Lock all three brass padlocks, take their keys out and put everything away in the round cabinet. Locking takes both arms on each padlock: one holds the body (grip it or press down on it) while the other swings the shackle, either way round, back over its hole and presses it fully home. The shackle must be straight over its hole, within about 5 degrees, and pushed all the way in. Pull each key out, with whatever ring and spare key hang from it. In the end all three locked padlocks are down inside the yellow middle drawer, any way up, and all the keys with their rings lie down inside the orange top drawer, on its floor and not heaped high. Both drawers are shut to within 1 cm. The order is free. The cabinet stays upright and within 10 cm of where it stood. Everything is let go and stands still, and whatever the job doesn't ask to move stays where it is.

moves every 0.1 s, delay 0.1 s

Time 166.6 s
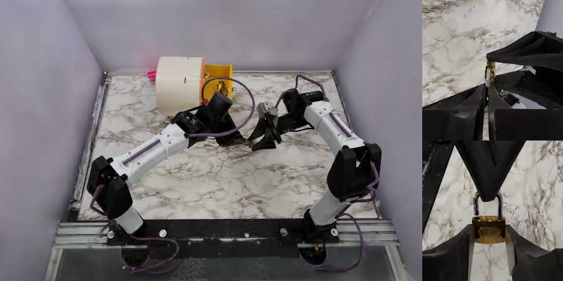C560 R532692358410536477479509597037 L527687360560571537570431519005

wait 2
L503502500
L506505500
R500499499500500501490 L510509501
R498495499500500503490 L512511502
R492485497500499508490 L514512502
R485474495500498514490 L515512502
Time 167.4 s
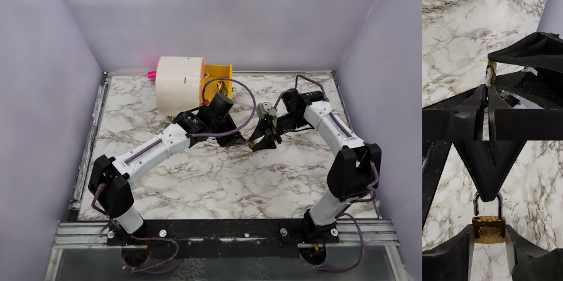C560 R533693358411539478479509597037 L528688360560571537570431519005

R480463493500498521490 L516513502
R476452492500497526490 L517514502
R472443490500497530490 L518515502
R469434488500496535490 L518516502
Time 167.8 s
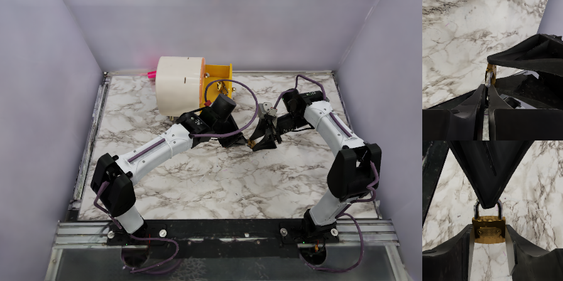C560 R533693359411539478479508597037 L529690360559571537570431519005

R468429487500496537490 L518516502
R467423485499495539490 L519517501
R467424485499495539490 L519517501
R467424484499495539490 L519517500
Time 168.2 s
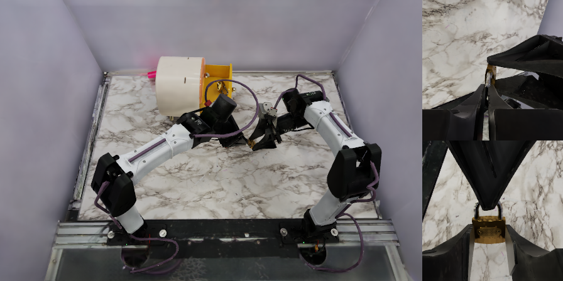C560 R533693359411539478479507598037 L529690361559571538570432519005

R467424484498495539490 L519518500
R467425484498495539490 L519518500
R474443487498497530490 L515514499
R480462491497498521490 L511511499
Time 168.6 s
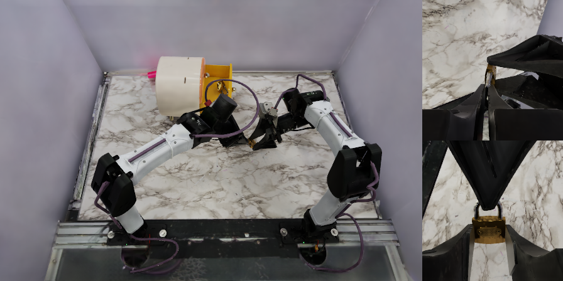C560 R533693359411539478479506598037 L530690361559571539570431519005

R487476493497499514490 L506507498
R493490496497500507490 L502503498
R496494496497500504490 L499499497
R499499496497501502490 L495496497
R498499496497501502490 L493494496
R498498496497500502490 L493492495
R498498497498500502490 L493492496
R498497497 L494491496
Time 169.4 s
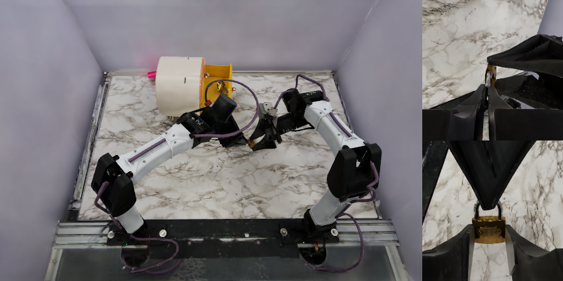C560 R533693359411539478479508598037 L529690360559571538570432519005

R498497498 L494491496
R498497498 L494491496
R499497498 L494491496
R499498498 L494491496
R499498498 L494492497
R499498498 L495492498
L496494499
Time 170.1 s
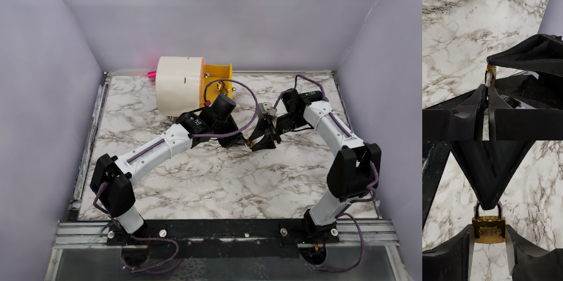C560 R532692358410538477479508597037 L529689360559572537570432520005

R502501499 L498496499
R503502500 L499497499
R503503500 L499498499
R503503500 L499498499
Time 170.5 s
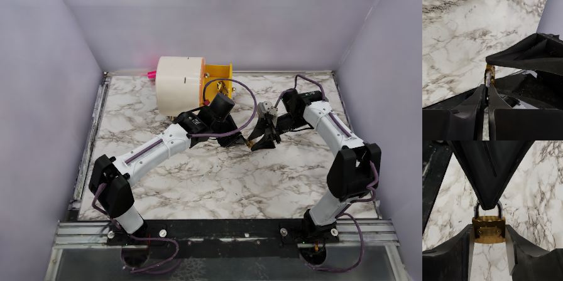C560 R532692358409536477478508597037 L528688360560571537570431519005

R503503500
R504504500
R504504500
R504504500500500498523
R504504500500500498523
R504504500500500498522
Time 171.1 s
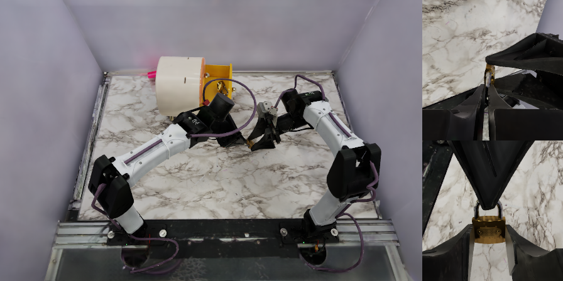C560 R532692358410536477478508597047 L527688359559571537570432519005

R502502500 L504499501
L508503502
L508505502
L508504502
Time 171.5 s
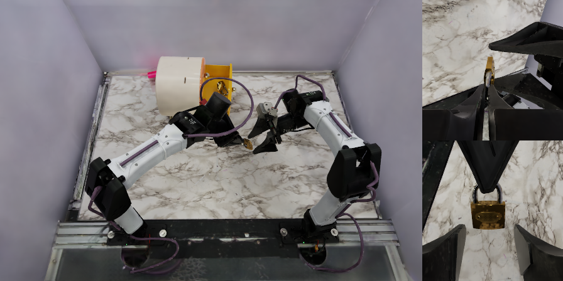C560 R533693358410538477479508597059 L526687359559571538570432519005

L508503503
L507503504
R503498501 L504503503
R507497503 L502500501
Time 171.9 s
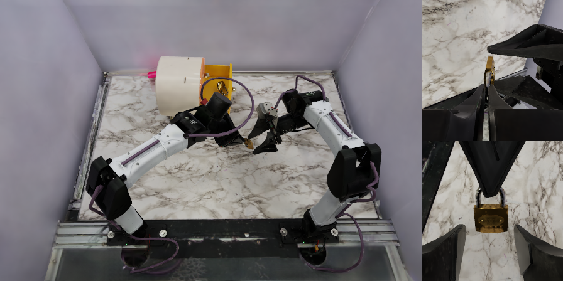C560 R533693358410538477478508597059 L526687360560571538570431518005

R514494505500501500500 L495492499
R519490507 L488485498
R518487507502501500500 L479476505503499502496
R516488504502501500500 L472466511507499505496
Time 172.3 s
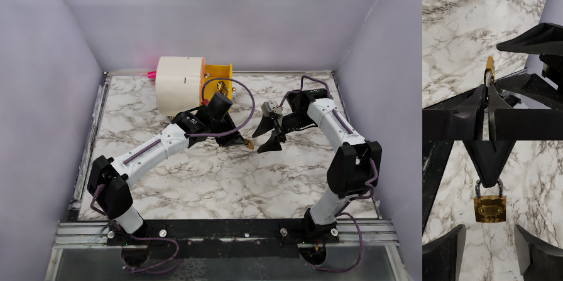C560 R537692360410537478480509598059 L527688360560571537570431519005

R509492500 L466456531517498513496
R504495499 L465452546526499520496
R501496500 L464460562532499531496
R500497501 L461477573532498541496
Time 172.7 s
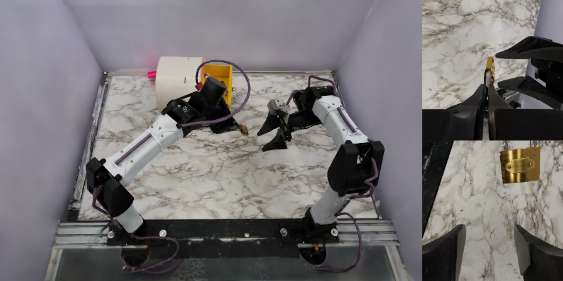C560 R540690360409537479481509598059 L521674369555568549574434508005

R500497502 L457493578530496549496
R500497502 L454498579529496552496
R500497502 L454499566524496548496
R500498502 L456496555520496543496
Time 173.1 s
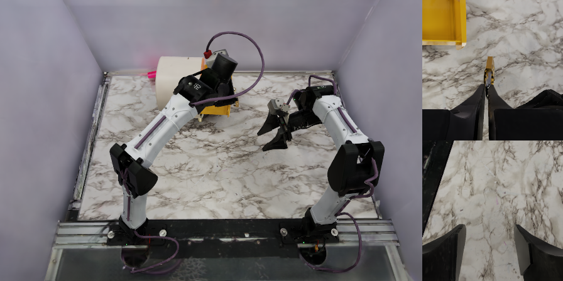C560 R541690360410537479481508598059 L517670393531565569593464491005

L462494535514496532496
L468492520509496524496
L473492508505496516496
L478490503504496511496
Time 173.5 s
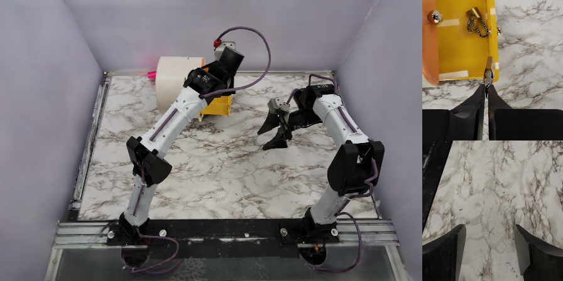C560 R541689360410538479481508598059 L512671404515561578599491488005

L480492501503496508496
L482493501502496506496
L483494500502496505496
L485493500501496504496
